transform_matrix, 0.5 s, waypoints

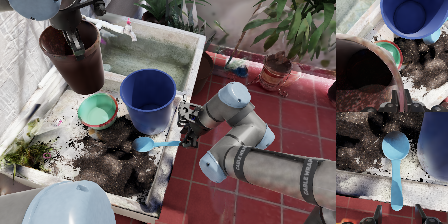R 422 -43 102, 10 41 -91, 98 -18 2, 48. L 537 254 419, 7 5 -100, -90 -42 -9, 13. Camera 1 42 884, 57 -4 -82, -7 -100 0
right matrix: 0.150 0.984 0.095 0.422 0.894 -0.176 0.411 -0.043 0.422 0.024 -0.906 0.102; gripper: 0.048
left matrix: 0.421 -0.904 0.073 0.537 -0.907 -0.418 0.048 0.254 -0.013 -0.086 -0.996 0.419; gripper: 0.013

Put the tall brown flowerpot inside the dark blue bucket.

right matrix: 0.150 0.984 0.095 0.421 0.894 -0.176 0.412 -0.044 0.422 0.023 -0.906 0.100
left matrix: 0.022 -0.994 0.103 0.511 -1.000 -0.021 0.007 0.115 -0.005 -0.103 -0.995 0.418; gripper: 0.000
